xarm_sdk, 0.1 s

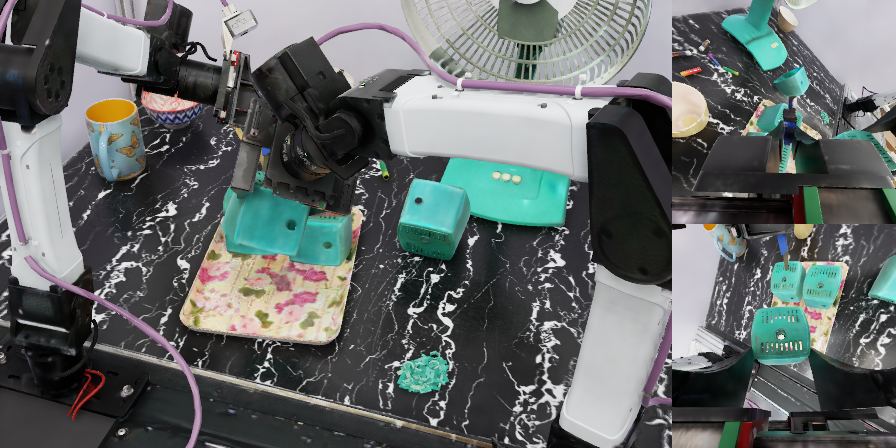R 190 92 207, 59 50 -63, 36 -87 -34, 83. L 389 175 178, 34 -90 -26, -74 -43 52, 11. Camera -475 -183 714, 76 23 -61, 30 -95 0
right.set_servo_cartesian([189.8, 91.8, 206.5, -151.5, -43.9, 1.7])
right.set_gripper_position(820)
left.set_servo_cartesian([389.3, 174.6, 177.8, 117.1, -54.5, -1.9])
left.set_gripper_position(106)

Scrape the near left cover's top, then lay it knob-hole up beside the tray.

right.set_servo_cartesian([182.5, 66.5, 201.2, -151.3, -28.6, -1.5])
right.set_gripper_position(417)
left.set_servo_cartesian([389.1, 174.9, 178.0, 117.1, -54.5, -1.6])
left.set_gripper_position(0)
